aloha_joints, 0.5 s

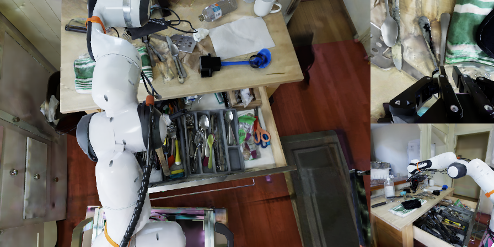R joints 9 46 -9 -59 8 108 -22, 776 59 79, 5 3 -100, -37 93 0, 19. Camera 123 -124 933, 31 0 -95, 2 -100 0
[0.165, 0.801, -0.164, -1.038, 0.144, 1.889, -0.377, 0.22]

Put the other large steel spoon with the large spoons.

[0.167, 0.865, -0.170, -0.954, 0.134, 1.854, -0.343, 0.22]
